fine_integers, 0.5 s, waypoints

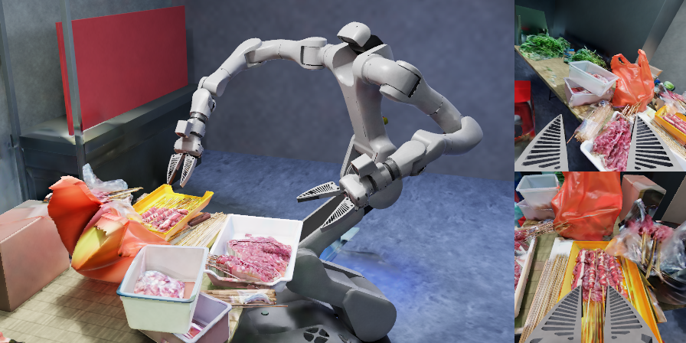R 610 -128 170, 46 53 -71, 75 -66 0, 40. L 354 434 248, 93 -1 -37, 11 -95 30, 116. Camera 970 1686 874, -32 -88 -34, -94 34 0
61012,-12756,16963,-24145,-10878,-9908,4035,35410,43398,24751,24284,3903,16402,11635

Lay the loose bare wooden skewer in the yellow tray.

60087,-14122,20563,-24089,-10823,-9916,5044,35356,43374,24687,24283,3905,16401,11633
